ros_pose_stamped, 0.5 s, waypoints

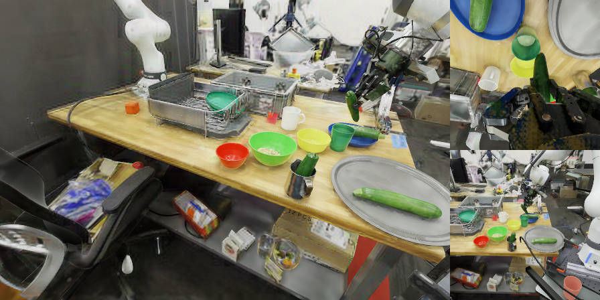R 594 -167 194, 24 39 -89, -83 55 1, 28. Camera 186 519 444, 74 -39 -55, -45 -89 2
pose: {position: {x: 0.5941, y: -0.1667, z: 0.1940}, orientation: {x: -0.458, y: 0.857, z: 0.117, w: 0.204}}
gripper: {position: 0.0278}

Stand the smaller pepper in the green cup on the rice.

pose: {position: {x: 0.6267, y: -0.1612, z: 0.1840}, orientation: {x: -0.466, y: 0.829, z: 0.162, w: 0.265}}
gripper: {position: 0.0272}
